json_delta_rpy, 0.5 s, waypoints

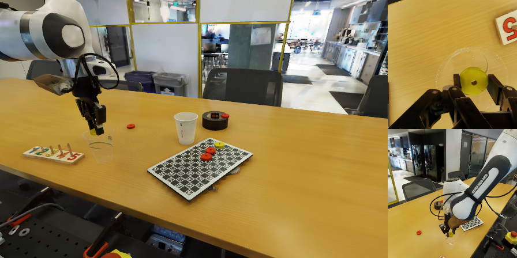R 400 135 121, 0 0 -100, 28 96 0, 36. Camera -3 -370 399, 83 35 -44, 38 -92 -1

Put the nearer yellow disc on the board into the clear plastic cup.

{"arm": {"position": {"x": 2.6, "y": -1.1, "z": -24.0}, "rotation": {"roll": -0.6, "pitch": 0.1, "yaw": -0.6}, "grip": 0.58}}
